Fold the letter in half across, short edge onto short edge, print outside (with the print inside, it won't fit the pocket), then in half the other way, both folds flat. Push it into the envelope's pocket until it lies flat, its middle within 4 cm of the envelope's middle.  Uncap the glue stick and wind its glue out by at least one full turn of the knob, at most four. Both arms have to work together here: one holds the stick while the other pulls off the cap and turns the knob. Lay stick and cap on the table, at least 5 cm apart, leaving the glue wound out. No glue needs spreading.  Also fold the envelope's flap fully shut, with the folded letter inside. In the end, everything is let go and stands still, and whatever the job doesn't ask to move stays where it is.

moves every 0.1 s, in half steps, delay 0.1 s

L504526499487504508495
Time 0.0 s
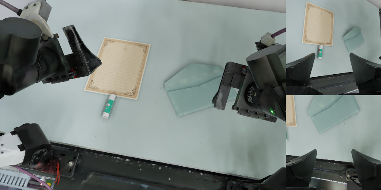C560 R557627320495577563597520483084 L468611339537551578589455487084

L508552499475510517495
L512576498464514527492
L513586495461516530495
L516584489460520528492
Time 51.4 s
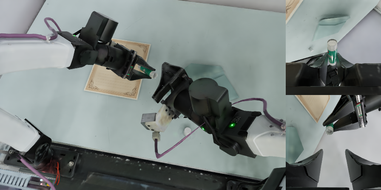C560 R520631345445538574455411511054 L508643354569569522543437565019

R536520509454512505500 L409522495486478523490
R511512496444528539500 L402526490485478527490
R500506492443536553500 L405534483483480528490
R499498494438548571500 L398546478480480532490
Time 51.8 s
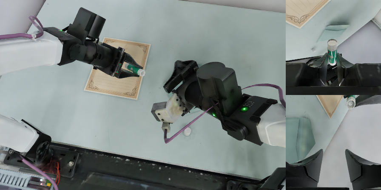C560 R528634347450552570463415537054 L496643355560576525539445574019

R499498496433556580500 L396550475478480533490
R500500498439554575500 L401548474480482532490
R500500498435560579500 L397548472480482532490
R502502500432564582500 L394550469478482533490
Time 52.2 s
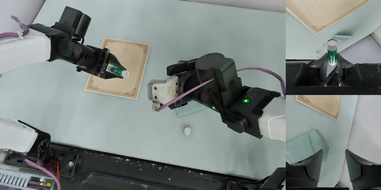C560 R527634347449552568505423563054 L484646355549584523537456582019

R502502502437558577500 L403546469477484531490
R500498502436560581500 L398546468478482533490
R500498500433562586500 L398546464476484533490
R498496500437558579500 L404540467478484533490
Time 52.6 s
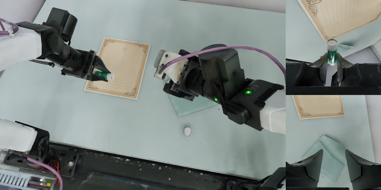C560 R528635347450553568545448573054 L473650355539590521532466588019

R496492501436560581500 L400540468478484533490
R492490500435562585500 L400540466476484533490
R494490501439556578500 L407536469477486531490
R494488501458538557500 L403538469475484531490
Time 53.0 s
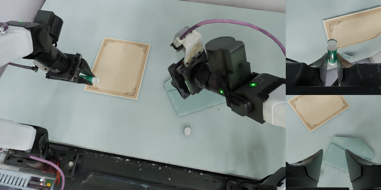C560 R528636346451554568578493562054 L460654354527595516526476594019

R494488501474522533500 L407536469473486531490
R492486501487508517500 L409532470475486529490
R497486505494504509500 L432524474480492524490
R497486507497500505500 L442520472482494522490
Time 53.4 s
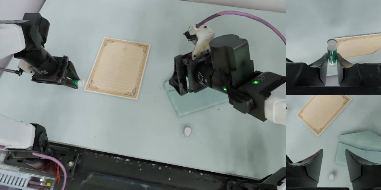C560 R527636346450554567585515551054 L449658354516598511518486597019

R500486508 L450518473483496519490
R500488508 L448518473483494519490
R503494506 L452516474483494517490
L458514473483496517490
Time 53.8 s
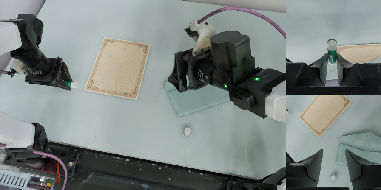C560 R527634347449554567585518550054 L443660353510599508515491598019

L463512474485496515490
L464512472485496515490
L464512472484496513490
L464512472484496513490
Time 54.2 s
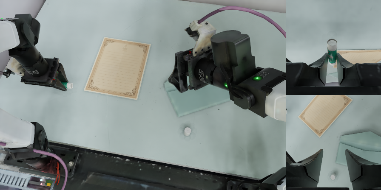C560 R527634347449555566585518550054 L439660353506600505513494599019

L469510473486498513490
L477508474488500510490
L483506473488502510490
L483506475489502508490
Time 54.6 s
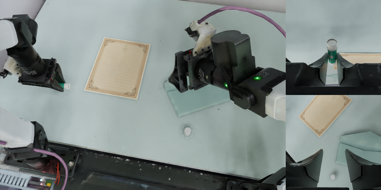C560 R527634347449555566585518550054 L437661353504600504511496599019

L485506474489502508490
L485506474489502508490
L487506476489500508490
L490506481491500506490
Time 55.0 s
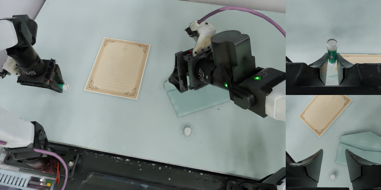C560 R527634347449555566585517551054 L436661351502600501512498599019

L495504487494500503490
L499504492
L499502496
hold
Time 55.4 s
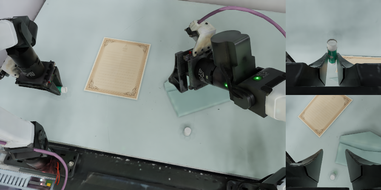C560 R527634347449555566584517551054 L435662350500600499512501599019

L502514498
L502526498
L502528498
L502532502
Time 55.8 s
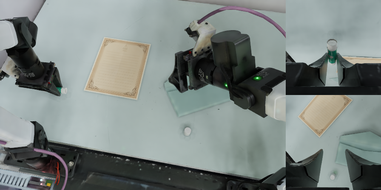C560 R527634347449555566584517551054 L435663349500600498512502599019

L501528508
L502524510
L501524508
L501524508
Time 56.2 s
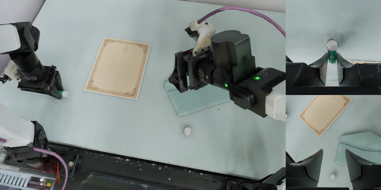C560 R527634347449555566584517551054 L435666349500600497512503599019

L501522506
L501522506
L501522508
L501518508
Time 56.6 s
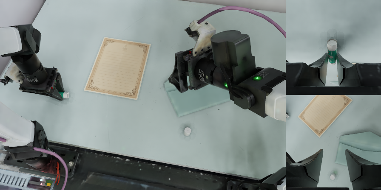C560 R527634347449555566584517551054 L435668349500600497512503599019

L501514506
L501510506
L501508504
L503508504
